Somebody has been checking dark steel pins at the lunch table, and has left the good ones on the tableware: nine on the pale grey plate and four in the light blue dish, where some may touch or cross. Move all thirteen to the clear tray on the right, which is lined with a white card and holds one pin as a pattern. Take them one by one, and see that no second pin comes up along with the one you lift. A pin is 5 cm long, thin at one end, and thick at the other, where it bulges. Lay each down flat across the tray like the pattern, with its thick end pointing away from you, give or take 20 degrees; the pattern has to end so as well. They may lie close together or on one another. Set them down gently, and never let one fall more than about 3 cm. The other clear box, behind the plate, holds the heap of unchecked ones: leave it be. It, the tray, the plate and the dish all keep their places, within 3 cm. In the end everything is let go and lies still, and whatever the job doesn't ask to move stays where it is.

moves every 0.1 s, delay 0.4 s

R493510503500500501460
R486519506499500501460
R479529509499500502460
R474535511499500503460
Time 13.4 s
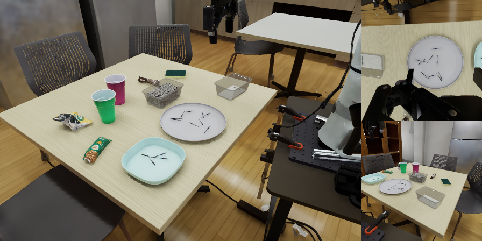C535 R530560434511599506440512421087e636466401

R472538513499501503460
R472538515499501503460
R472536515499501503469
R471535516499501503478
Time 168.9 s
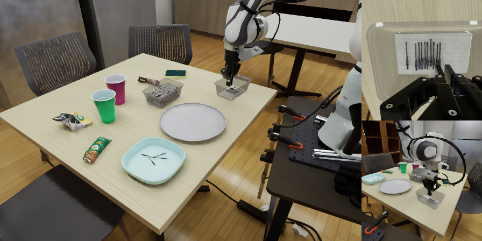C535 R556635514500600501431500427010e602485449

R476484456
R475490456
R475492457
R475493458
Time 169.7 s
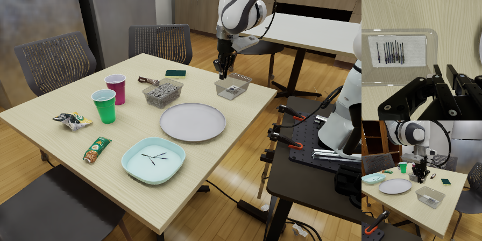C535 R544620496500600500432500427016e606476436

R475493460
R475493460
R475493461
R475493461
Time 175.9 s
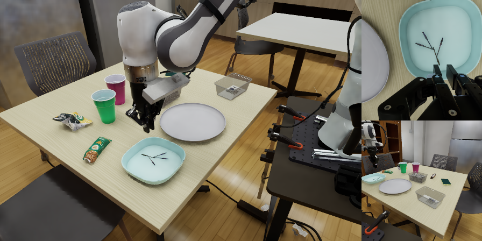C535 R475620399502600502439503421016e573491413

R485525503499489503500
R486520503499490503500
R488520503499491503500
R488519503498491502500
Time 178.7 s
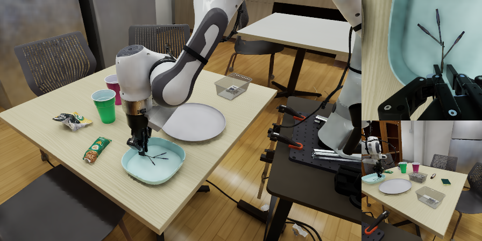C535 R468644402500600501465501406016e561508417

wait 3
R501502499
R501505499
R501508499
R500508499
R499506499
R498503500
R497501500
R497500500
R498500500
hold
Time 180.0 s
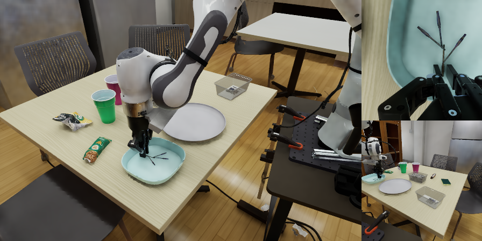C535 R469645402501600500465501406016e561508417

hold
hold
hold
hold
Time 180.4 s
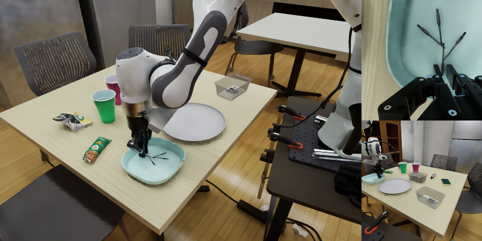C535 R468645402500600500465501406016e561509417

hold
hold
R500501500
hold
hold
R500500500500500500485
R500500500500500500485
R500500500500500500487
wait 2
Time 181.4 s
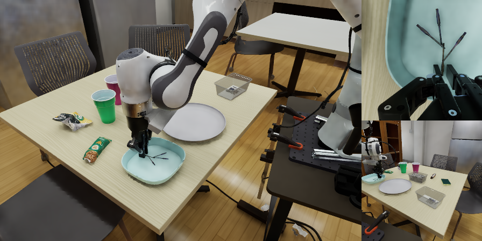C535 R468646402500600500465501406014e561509417

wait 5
R500498500
R500497500
R500497500
R500497500
R498497502
R496497504
R496498505
R498499504
R500500503
R501501502
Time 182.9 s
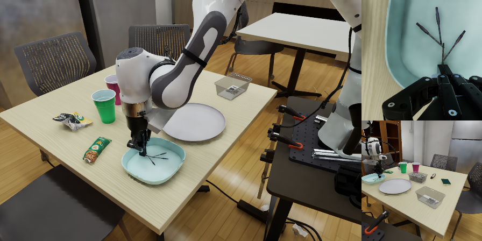C535 R467645402500600500465500406003e561509417

R502500502
R502500502
R502500502
R502499501
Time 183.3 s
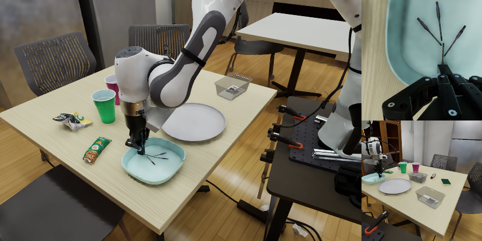C535 R466645403499600501465500406003e561509417

hold
hold
hold
hold
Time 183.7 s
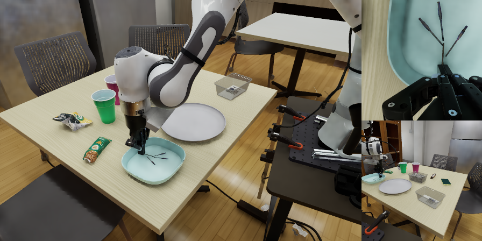C535 R466645403500600501465501406003e561509417

R500499499499500500514
R500499499499500500507
R500500499499500500506
hold
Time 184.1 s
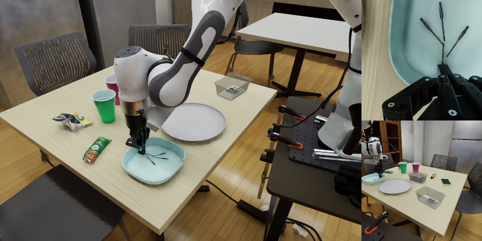C535 R467645404500600501465501406003e561509417

hold
hold
hold
hold
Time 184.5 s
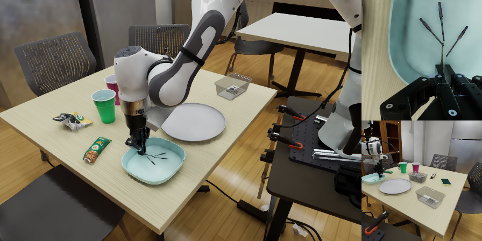C535 R467645404500600500465500406010e561509417

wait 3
R500495500
R500490500
R500484500500494500500
R501479501501489500500
R502477502501483500500
R502477503501478500500
R503478503502475500506
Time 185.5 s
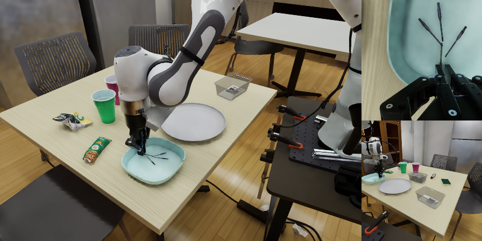C535 R466644403500600499466499406010e561509418

R504480504502474501506
R506482503503473501500
R509484501503472501500
R512486500503472501500
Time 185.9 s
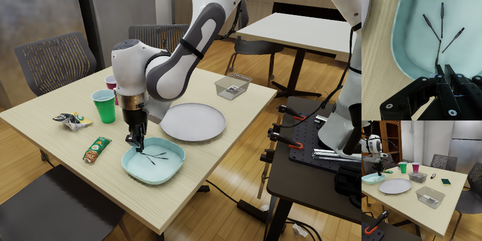C535 R466639402501600497485498401011e562507419

R515488498504472501500
R517489498504472501500
R518490497504472501500
R518490497504472500500
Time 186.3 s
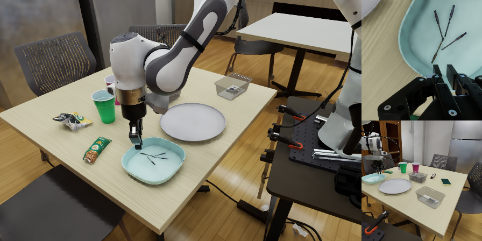C535 R465635401500600497512497401016e563506421

R518490498504472501500
R518490498503472501500
R518491498503472501500
R518491498503472501500
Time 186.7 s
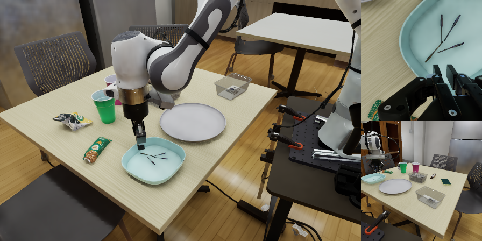C535 R468634398501600497538497408016e565504422

R517491498504472501500
R517491497504472501500
R517491497504472502500
R517491497504472502500
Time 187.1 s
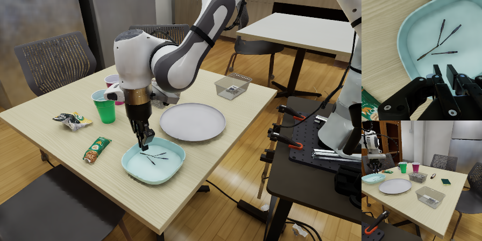C535 R471633396501600497562497422016e566502424

R518491498504472502500
R517491499503473502500
R516492499503475502500
R514493501503480502500
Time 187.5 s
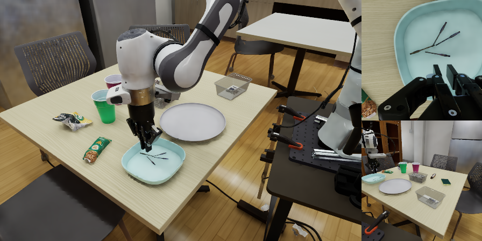C535 R474631393501600497581497441016e567501425

R513493501504481502500
R513493500504481502500
R513493499504481502500
R511494501504486501500
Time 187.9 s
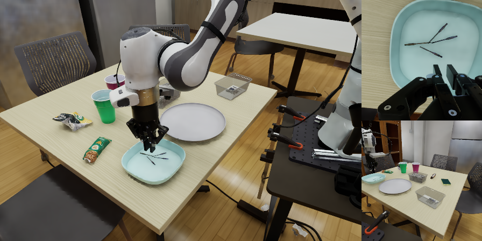C535 R476630391501600497593498463016e569500426

R510495504504492501500
R508495506503496501500
R507496506503497502500
R506496506503498502500
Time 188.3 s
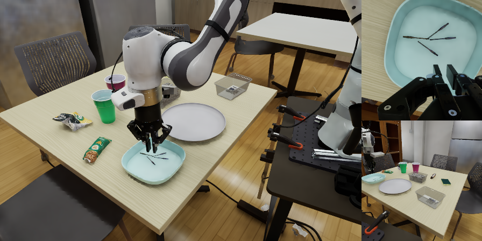C535 R478629389501600497598498479016e570499427

R506496505504498502500
R505496504503499502500
R503497502
R501498501
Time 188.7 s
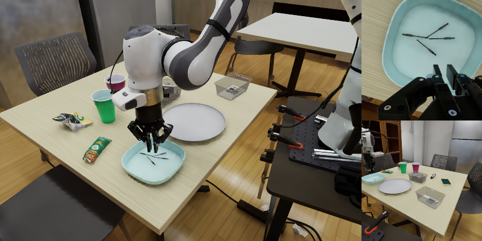C535 R479629390502600497598498481016e570498427

hold
R498501500
R498502500
R498502500
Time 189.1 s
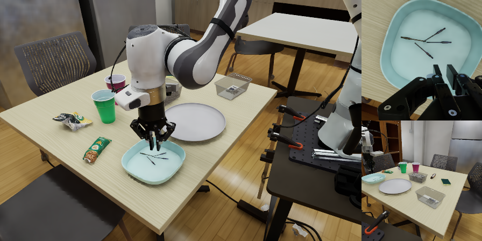C535 R481628391501600500599499483016e571497426

R498502500
R498502500
R498502500
R498502500
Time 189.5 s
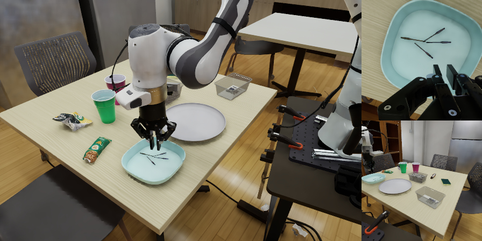C535 R481628391500600500598500482016e572496426

R499502499
R499502499
R499501498
R497506499500492500500
R496511500500484500500
R495515501500477499500
R493516501499474499500
R491516502499472499500
R491516503498472499500
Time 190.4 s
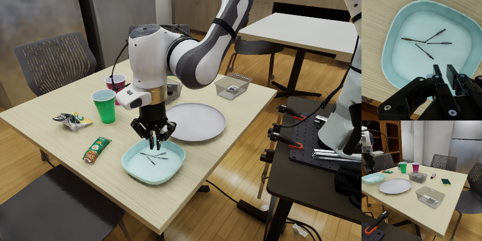C535 R481629391499600501599501487016e571497427

R491516503498472499500
R491516503498472499500
R491515501498471499500
R491515500498471499500
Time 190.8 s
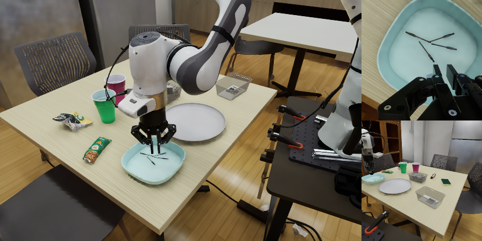C535 R480633392500600502599500513016e569500428

R492514499498472499500
R492513499498474499500
R493509499498480499500
R494508499497486499500
